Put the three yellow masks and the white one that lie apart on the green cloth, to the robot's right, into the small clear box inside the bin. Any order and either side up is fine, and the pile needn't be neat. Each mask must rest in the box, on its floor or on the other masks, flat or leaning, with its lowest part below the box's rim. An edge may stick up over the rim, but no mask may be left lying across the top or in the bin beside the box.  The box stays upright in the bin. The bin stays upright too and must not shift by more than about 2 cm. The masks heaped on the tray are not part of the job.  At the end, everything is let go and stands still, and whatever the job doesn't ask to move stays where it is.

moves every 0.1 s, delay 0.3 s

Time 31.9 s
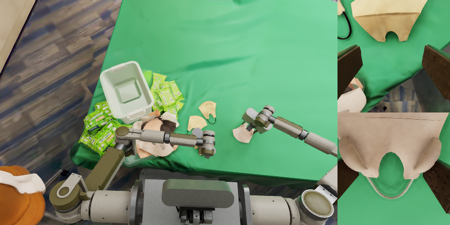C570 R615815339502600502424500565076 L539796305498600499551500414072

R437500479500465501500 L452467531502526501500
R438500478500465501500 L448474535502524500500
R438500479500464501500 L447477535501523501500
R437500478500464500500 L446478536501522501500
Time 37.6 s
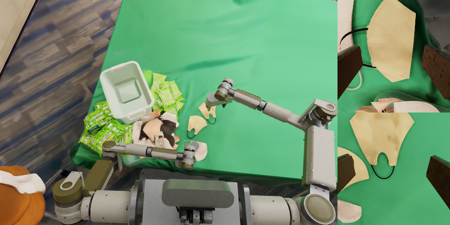C570 R567797366501600500597499524084 L521814293499600500432500427072

L500504500
L500502500
L500502500
hold
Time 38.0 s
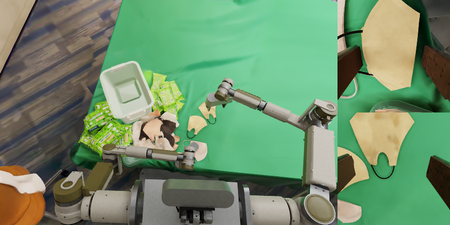C570 R567797366501600499597499524084 L521817293499600500432499427072

hold
hold
hold
hold
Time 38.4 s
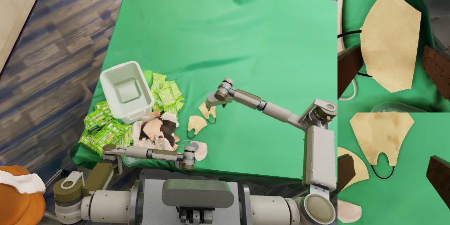C570 R567797366501600499597499524084 L521818293499600500432499427072

hold
L500501500
L500502500
hold
L500501500
hold
L500502500
L500500500
L500500500
hold
